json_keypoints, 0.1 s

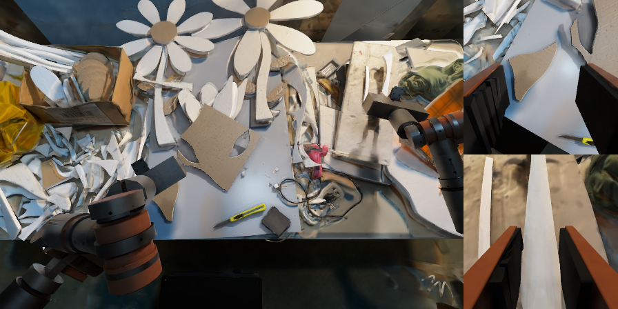R 909 -578 128, 73 -29 -61, -31 -95 9, 20. L 592 100 256, 26 18 -95, 57 -82 0, 42. Base. Camera 500 -73 783, 29 -1 -96, 2 -100 1
{"right": {"points": [820.7, -542.3, 201.7, 914.9, -558.5, 126.5, 902.6, -596.7, 130.0]}, "left": {"points": [561.0, 79.4, 370.1, 609.9, 75.0, 256.3, 574.3, 126.0, 256.0]}, "base": [0.0, 0.0, 0.000]}

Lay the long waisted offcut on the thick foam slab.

{"right": {"points": [820.3, -541.9, 190.7, 915.1, -558.4, 116.6, 903.9, -594.0, 119.7]}, "left": {"points": [560.8, 79.4, 370.1, 609.9, 74.9, 256.3, 574.2, 126.0, 256.0]}}
